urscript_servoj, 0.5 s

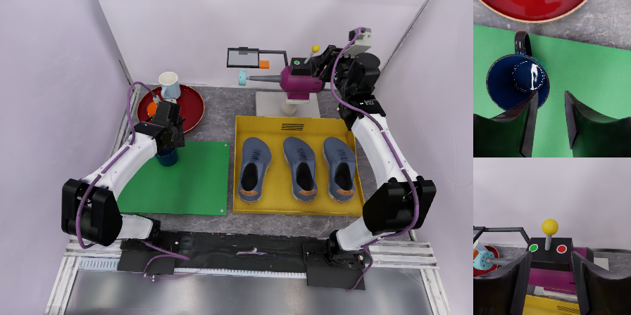R joints 8 91 85 4 -6 13, 501 -197 387, 96 27 -1, 26 -94 -23, 50. L joints -13 76 57 -35 -16 -19, 322 265 145, 62 13 -78, 21 -98 0, 33. Camera -165 19 903, 50 2 -86, 7 -100 2
servoj([0.1357, 1.5812, 1.4893, 0.0752, -0.1085, 0.2214]) # right
rq_move(103) # right
servoj([-0.2243, 1.3207, 0.9974, -0.6129, -0.2737, -0.3399]) # left
rq_move(154) # left

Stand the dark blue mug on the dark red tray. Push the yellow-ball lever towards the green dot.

servoj([0.1418, 1.6239, 1.5381, 0.0678, -0.1088, 0.2091]) # right
rq_move(101) # right
servoj([-0.2156, 1.3303, 0.9773, -0.5830, -0.2656, -0.3308]) # left
